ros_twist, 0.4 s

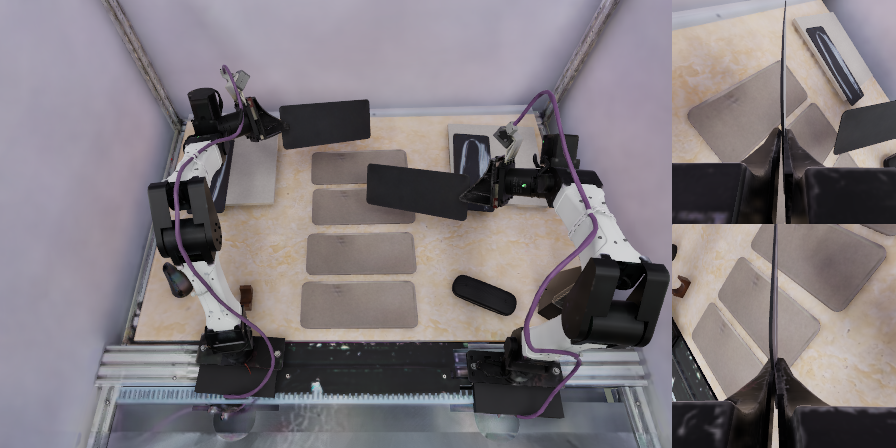R 329 -185 211, 35 83 -42, 61 -55 -57, 2. L 504 246 225, 61 -77 -19, -55 -58 60, 2. Camera -190 39 984, 48 7 -87, 7 -100 -4

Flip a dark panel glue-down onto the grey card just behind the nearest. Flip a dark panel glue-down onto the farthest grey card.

right_twist: {linear: {x: -0.045, y: 0.136, z: -0.131}, angular: {x: 0.43, y: 1.32, z: 0.32}}
right_gripper: {position: 0.000}
left_twist: {linear: {x: 0.088, y: -0.065, z: -0.117}, angular: {x: -0.56, y: 1.24, z: -0.26}}
left_gripper: {position: 0.000}
